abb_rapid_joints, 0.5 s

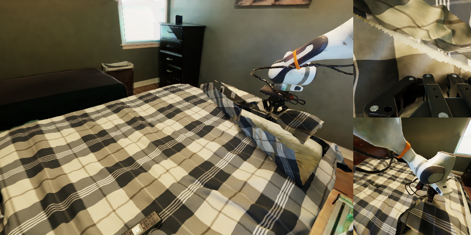R joints -42 24 2 -110 1 135 48, 482 -399 248, 2 2 -100, 100 0 2, 12. Camera 180 543 713, 65 -56 -52, -63 -78 5
MoveAbsJ [-42.1,23.9,2.3,-110.1,0.8,134.5,48.2], vmax, fine, tool0;
g_MoveTo 12.0;

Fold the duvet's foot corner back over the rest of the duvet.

MoveAbsJ [-34.9,23.6,3.4,-117.4,-2.1,141.2,58.8], vmax, fine, tool0;
g_MoveTo 0.0;
